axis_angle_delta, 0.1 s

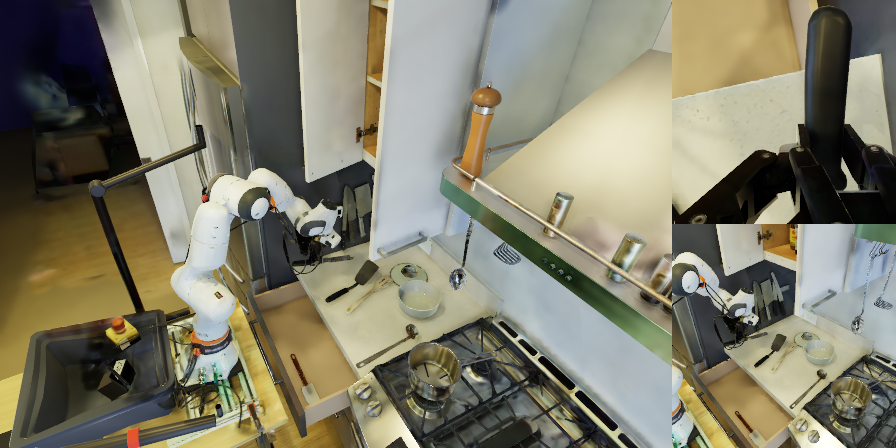R 485 263 102, -17 21 -96, 22 96 17, 28. Camera -19 -980 1290, 36 72 -59, 89 -45 0

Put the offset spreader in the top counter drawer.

position: -0.2 -0.2 -0.1; rotation: -0.18 0.22 -0.96 0.8; gripper: 0.0
